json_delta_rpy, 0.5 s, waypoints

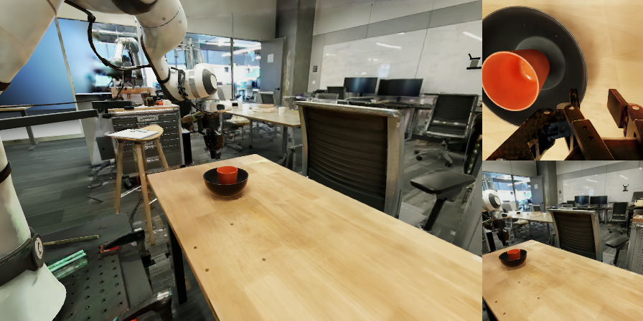R 539 361 114, 0 -22 -98, -1 98 -22, 32. Camera 186 -418 395, 49 80 -33, 85 -52 0

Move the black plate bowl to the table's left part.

{"arm": {"position": {"x": -1.8, "y": -15.8, "z": -61.1}, "rotation": {"roll": 0.2, "pitch": -0.1, "yaw": -0.2}}}
